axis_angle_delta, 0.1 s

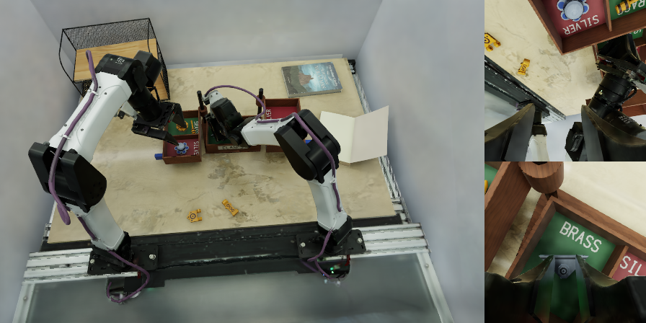R 422 12 40, 67 36 -64, 47 -88 0, 26. L 298 119 218, -1 -19 -98, 93 -37 6, 54. Camera -166 -35 902, 47 -3 -88, -8 -100 -1

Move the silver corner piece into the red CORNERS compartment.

right position: -0.3 -0.3 -0.6; rotation: -0.64 0.77 -0.02 1.4; gripper: 2.6
left position: -2.7 0.2 1.5; rotation: 0.36 -0.32 -0.88 15.4; gripper: 5.4
